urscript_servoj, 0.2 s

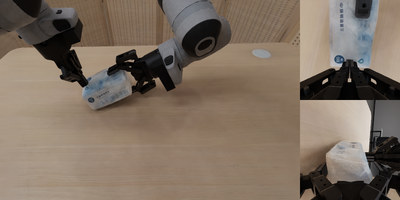R joints 5 36 16 -119 81 123 76, 473 112 74, -15 89 -42, -6 42 91, 85. L joints -1 8 -1 -146 -31 156 56, 467 221 86, 7 -21 -97, -97 -25 -2, 1. Camera 96 -12 398, 68 5 -73, 4 -100 -3
servoj([0.0816, 0.6216, 0.2711, -2.0849, 1.4088, 2.1525, 1.3193]) # right
rq_move(0) # right
servoj([-0.0222, 0.1478, -0.0102, -2.5430, -0.5336, 2.7178, 0.9825]) # left
rq_move(251) # left

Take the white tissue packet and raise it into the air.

servoj([0.0703, 0.6574, 0.2711, -2.0448, 1.4046, 2.1286, 1.3146]) # right
rq_move(120) # right
servoj([-0.0227, 0.1441, -0.0032, -2.5726, -0.5168, 2.7211, 0.9826]) # left
rq_move(253) # left
